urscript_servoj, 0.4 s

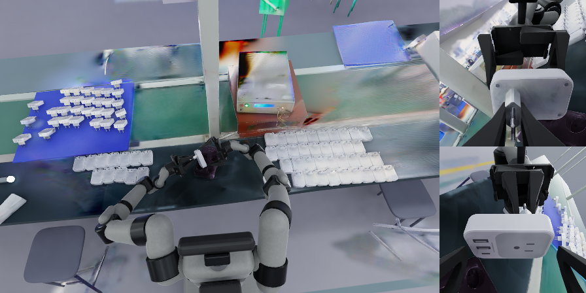R joints -43 13 -41 -41 15 -66 -70, 494 33 190, -17 95 -28, 67 32 67, 90. L joints -29 51 -49 -85 4 -49 -9, 485 90 196, 43 -90 0, -66 -32 -68, 14. Camera -138 -11 1255, 54 -2 -84, -7 -100 -2
servoj([-0.7429, 0.2313, -0.7127, -0.7238, 0.2645, -1.1527, -1.2140]) # right
rq_move(0) # right
servoj([-0.5053, 0.8824, -0.8595, -1.4859, 0.0785, -0.8596, -0.1589]) # left
rq_move(216) # left

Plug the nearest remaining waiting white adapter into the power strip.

servoj([-0.7433, 0.2282, -0.7434, -0.7399, 0.2416, -1.1372, -1.1669]) # right
rq_move(1) # right
rq_move(255) # left
